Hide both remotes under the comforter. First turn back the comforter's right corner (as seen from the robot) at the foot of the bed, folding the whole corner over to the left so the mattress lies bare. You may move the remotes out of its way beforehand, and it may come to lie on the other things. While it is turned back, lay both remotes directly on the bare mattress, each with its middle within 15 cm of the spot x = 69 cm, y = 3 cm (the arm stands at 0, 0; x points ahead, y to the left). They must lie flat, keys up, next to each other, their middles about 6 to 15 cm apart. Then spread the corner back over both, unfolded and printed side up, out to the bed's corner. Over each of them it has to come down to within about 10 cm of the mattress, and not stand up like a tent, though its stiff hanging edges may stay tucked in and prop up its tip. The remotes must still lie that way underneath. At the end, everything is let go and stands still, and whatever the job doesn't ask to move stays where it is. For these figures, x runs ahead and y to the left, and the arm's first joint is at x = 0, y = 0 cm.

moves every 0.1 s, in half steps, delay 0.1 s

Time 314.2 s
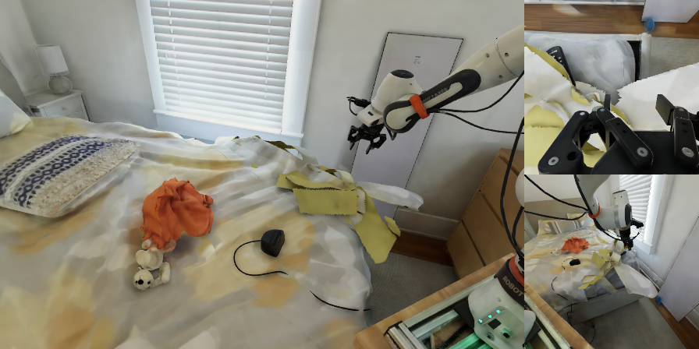C534 R604637500491596528597515479069e660517395

R495448484511498498514
R492450491511496498500
R490452495511496498500
R487454499511496498500
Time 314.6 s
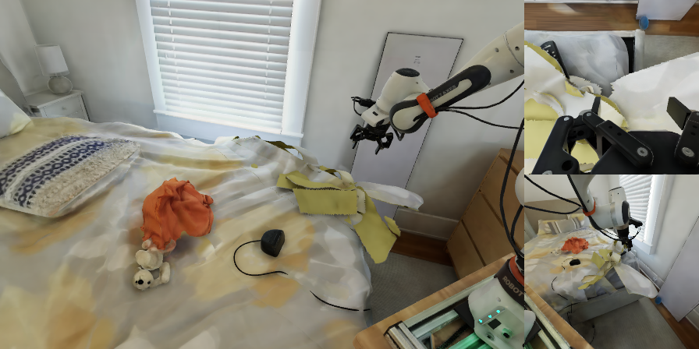C534 R607635495493596528597513478088e660512391

R485456502511496498500
R484456505512496500500
R483456506512494500500
R481458512512494500500
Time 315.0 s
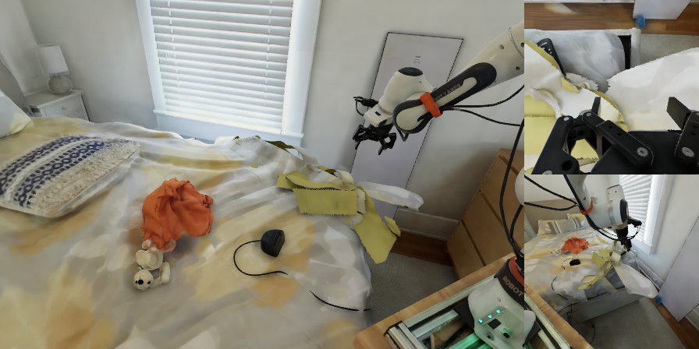C534 R609634492494596528597512477088e660510388

R479460515512494500500
R475462520512494500500
R474464523510494501500
R473464524510494501500
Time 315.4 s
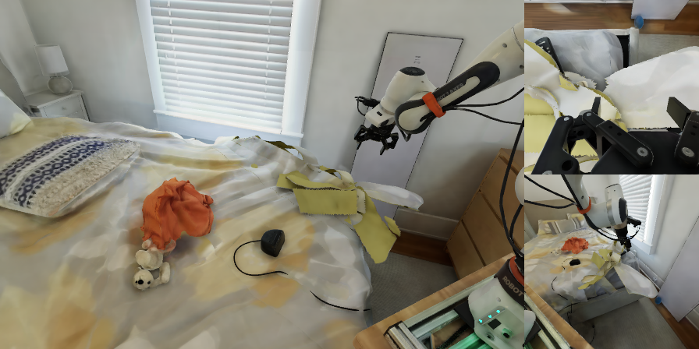C534 R610633491495596528597512477088e659508387

R474464526511494503500
R477468524510494501500
R487478520507496500500
R495490515
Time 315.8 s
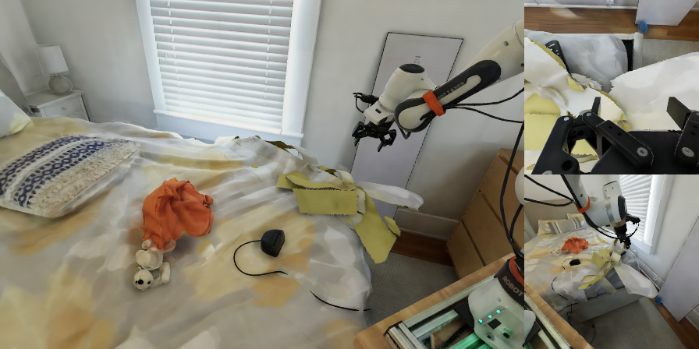C534 R607629492494595531597513480088e659508386

R499498510
R500504504
R499506503
R498506501
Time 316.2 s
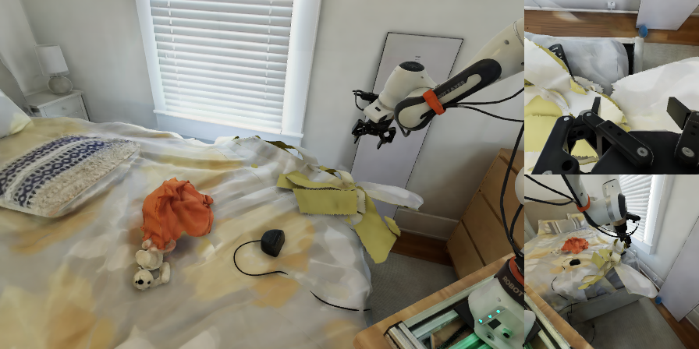C534 R606628494494594533597513480088e659507386

R498506501
R498506501
R498506501
R498504501
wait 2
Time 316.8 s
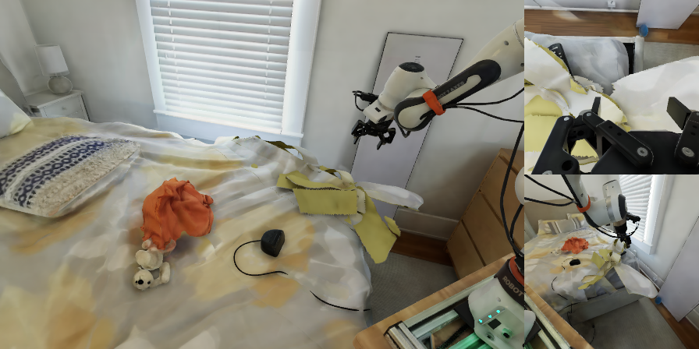C534 R606629494494594532597513480088e659508387

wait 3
Re500500500
R501504497499502498500e498500501
R500508493e498500501
R501516487496506498500e497500502
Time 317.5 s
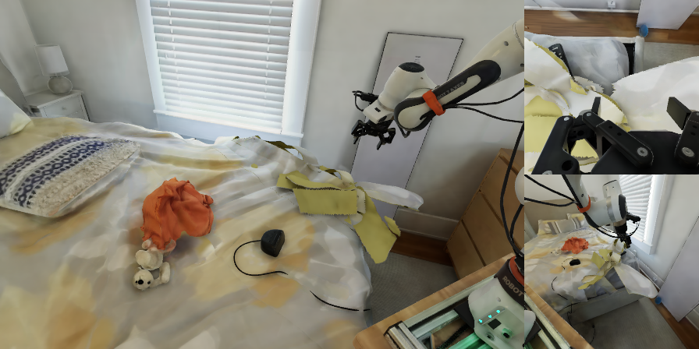C534 R606629494494594533597513480088e660508387

R502522480493508497500e493500504
R505530473492512495500e490500504
R508536467493514493500e486500504
R510540459492516491500e483498503
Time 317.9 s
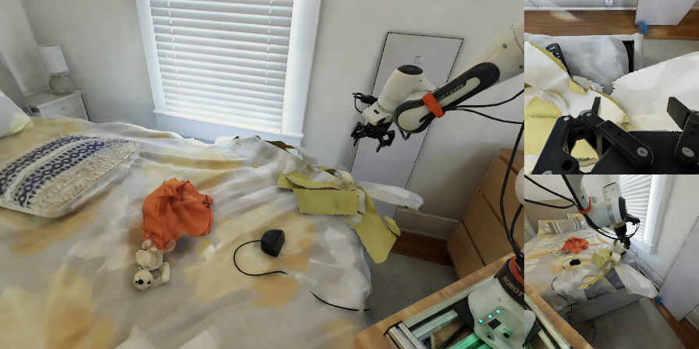C534 R606631493494595531596513476088e660509388

R511544453491518489500e483496503
R516546450490520487500e480496503
R518548446490522487500e479496504
R522550444490524485500e477496505
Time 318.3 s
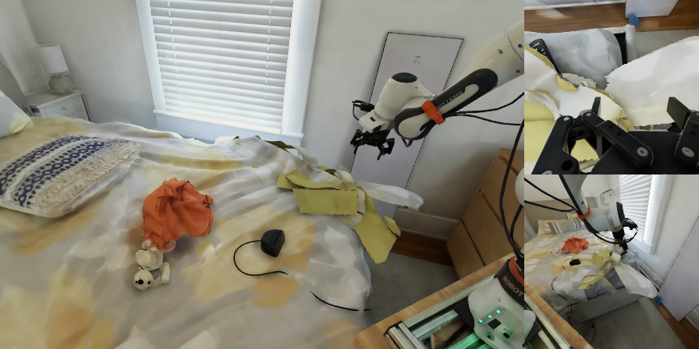C534 R607638487500596528594510468088e658510389

R525552442492526484500e477498505
R526552439494528483500e474498504
R529552437494530483500e474498504
R533552437496530482500e473498505
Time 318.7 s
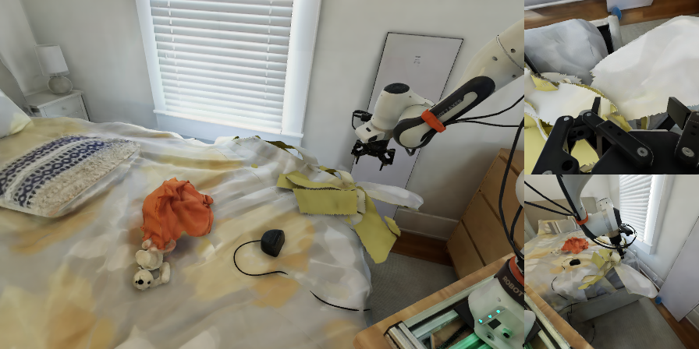C534 R610646480509597525589503455088e656510390

R536550437497532480500e472498504
R540548435501532478500e470498505
R542546436503534479500e470498505
R545544436507534477500e469498503
